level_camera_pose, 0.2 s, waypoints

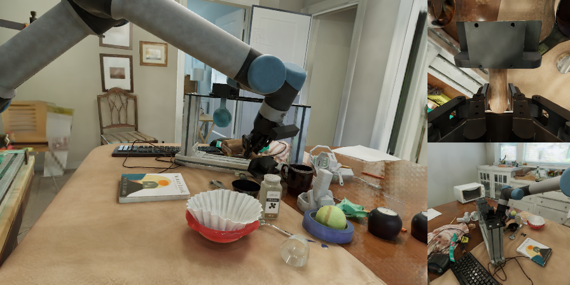R 139 211 814, -21 87 44, -82 9 -57, 26. Camera 312, 2 22 97, 100 -8 0
R535553453479587544418509443026

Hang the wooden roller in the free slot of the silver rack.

R535552453480587545418511443000
